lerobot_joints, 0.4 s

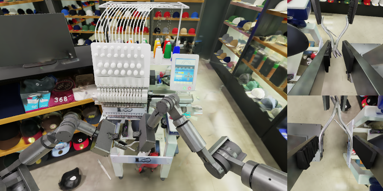R joints 144 -97 -114 -66 28 108 -43, 459 29 101, -2 38 -93, 100 5 0, 55. L joints 55 71 -46 -103 -56 76 21, 455 97 96, -1 -74 -67, -100 1 1, 18. Torso joints 170. Base. Camera 58 -1 766, 78 0 -63, 0 -100 1
{"right_j1.pos": 144.0, "right_j2.pos": -97.2, "right_j3.pos": -113.6, "right_j4.pos": -65.9, "right_j5.pos": 28.5, "right_j6.pos": 107.6, "right_j7.pos": -42.9, "right_grip.pos": 57, "left_j1.pos": 54.9, "left_j2.pos": 70.6, "left_j3.pos": -46.3, "left_j4.pos": -102.9, "left_j5.pos": -55.5, "left_j6.pos": 75.5, "left_j7.pos": 21.2, "left_grip.pos": 19, "t1.pos": 170.0, "forward.pos": 0.0, "left.pos": 0.0, "turn_left.pos": 0.0}

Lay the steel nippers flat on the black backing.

{"right_j1.pos": 144.0, "right_j2.pos": -97.2, "right_j3.pos": -113.6, "right_j4.pos": -65.9, "right_j5.pos": 28.5, "right_j6.pos": 107.7, "right_j7.pos": -42.9, "right_grip.pos": 21, "left_j1.pos": 55.0, "left_j2.pos": 70.6, "left_j3.pos": -46.2, "left_j4.pos": -103.0, "left_j5.pos": -55.2, "left_j6.pos": 75.4, "left_j7.pos": 21.1, "left_grip.pos": 0, "t1.pos": 170.0, "forward.pos": 0.0, "left.pos": 0.0, "turn_left.pos": 0.0}
